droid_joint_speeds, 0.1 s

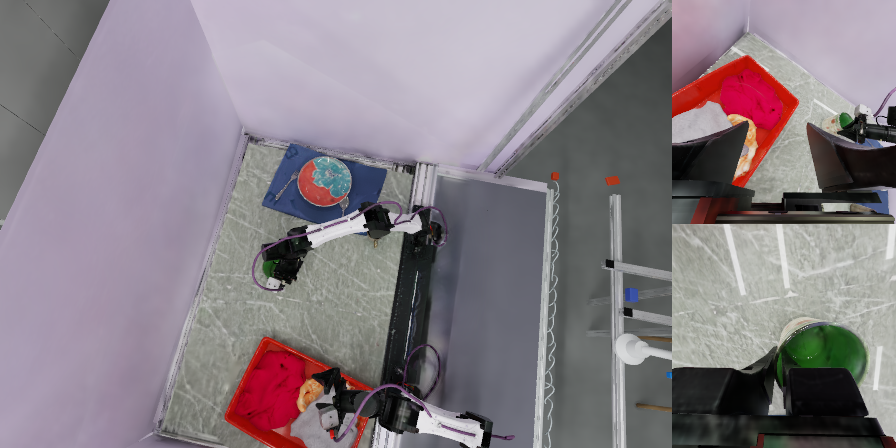R joints 27 134 124 -58 -27 -49, 440 -23 96, 9 55 -83, 99 -16 0, 8. L joints -5 39 51 -31 -17 -31, 261 310 285, 93 20 -31, 32 -86 40, 87. Camera 238 148 1460, 6 -27 -96, -98 -20 0

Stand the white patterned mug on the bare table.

[0.00, -0.01, -0.11, 0.11, 0.01, 0.01, 1.00, 0.00, 0.00, 0.00, 0.00, 0.00, 0.00, 0.00]
